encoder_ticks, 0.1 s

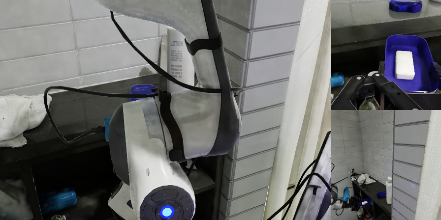R joints 16 38 -4 -147 -118 115 6, 421 -111 264, 56 -72 -41, -79 -62 0, 67. Camera 73 412 738, 43 -75 -51, -87 -50 0
2232,2479,2005,377,711,3359,2119,67

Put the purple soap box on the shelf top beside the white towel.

2223,2284,1980,300,665,3424,2005,27
